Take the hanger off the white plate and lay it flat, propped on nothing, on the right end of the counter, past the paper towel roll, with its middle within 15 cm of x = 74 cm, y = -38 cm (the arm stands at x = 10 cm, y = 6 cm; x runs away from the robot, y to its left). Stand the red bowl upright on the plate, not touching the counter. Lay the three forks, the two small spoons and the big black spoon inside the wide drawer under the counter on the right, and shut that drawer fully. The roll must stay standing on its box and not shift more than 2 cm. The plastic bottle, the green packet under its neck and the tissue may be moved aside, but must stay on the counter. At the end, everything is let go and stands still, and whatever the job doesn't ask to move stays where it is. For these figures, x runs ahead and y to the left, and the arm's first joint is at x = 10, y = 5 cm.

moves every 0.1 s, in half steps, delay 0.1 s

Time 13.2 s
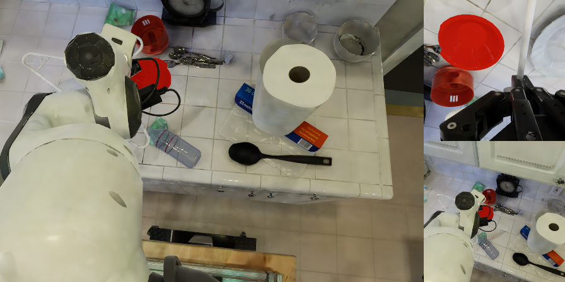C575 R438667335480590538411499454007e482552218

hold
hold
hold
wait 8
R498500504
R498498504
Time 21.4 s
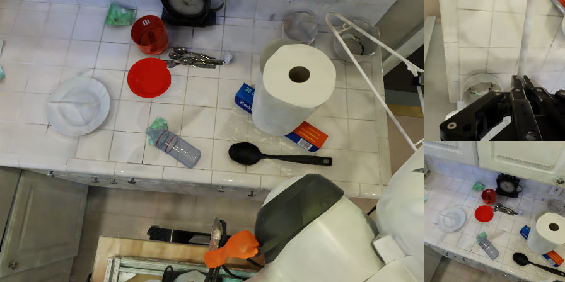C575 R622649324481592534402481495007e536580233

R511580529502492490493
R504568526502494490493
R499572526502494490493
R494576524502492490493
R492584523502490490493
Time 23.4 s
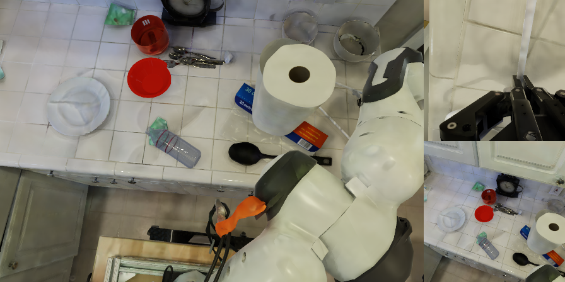C575 R620707335490594531402496481007e540601246

R506526516
R506520516
R504518515
R504516515
R505518513
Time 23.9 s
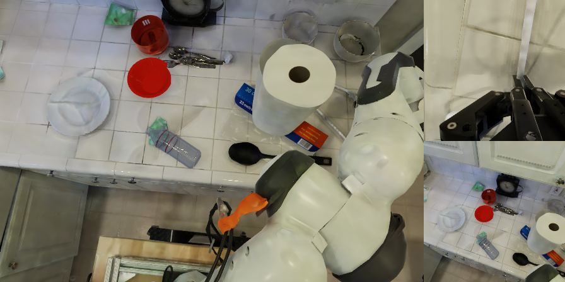C575 R620712336490594531402496481007e541605247

R505518513
R505512513
R505506513
R506502511
R504498511
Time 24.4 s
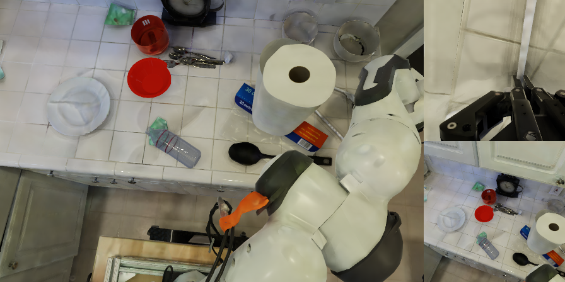C575 R620714337490594532402496481007e541607247

R503498508
R502500505
hold
hold
hold
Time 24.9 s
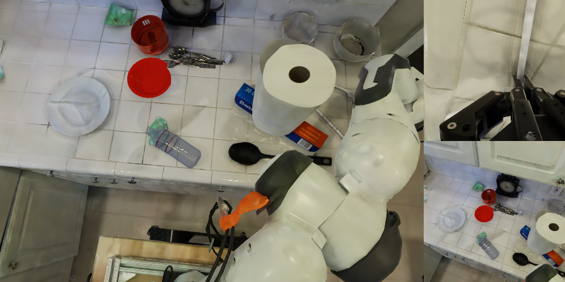C575 R621714338491594533402498481007e541607247

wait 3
R500498500500500500523
R498500499500498500523
R498500499500498500522
R498500499500500500512
hold
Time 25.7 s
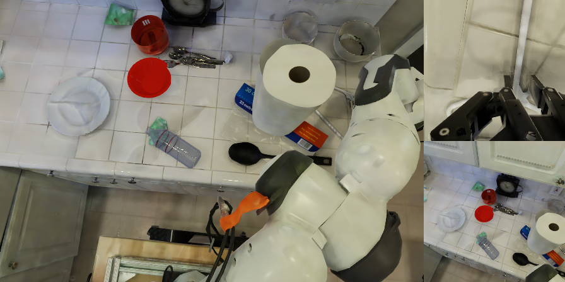C575 R621714338491594533402498480030e541607247

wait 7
R500478489
R504454482
R498430460
R493414438
R476432412497502501500
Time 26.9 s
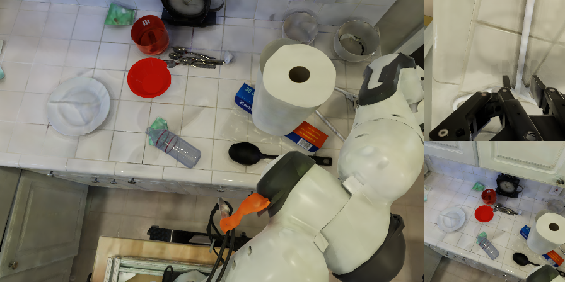C575 R623710337492594534402499481030e541604246

R459456396496504500500
R446480386
R449492409
R447496408498502499500
R450496407498504499500
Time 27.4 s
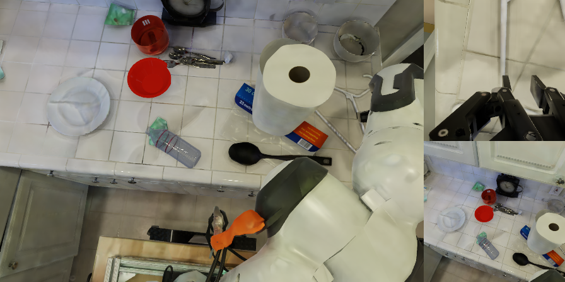C575 R620704323494594534401499483030e538589240

R447496397499506497500
R455492414
R454490411
R452490411501504498500
R449492403
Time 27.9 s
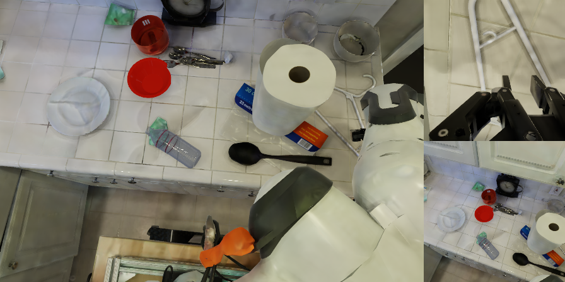C575 R613707307496594533401501487030e534580235

R457490419
R455490419501504498500
R456488417
R451492408502506496500
R459490425
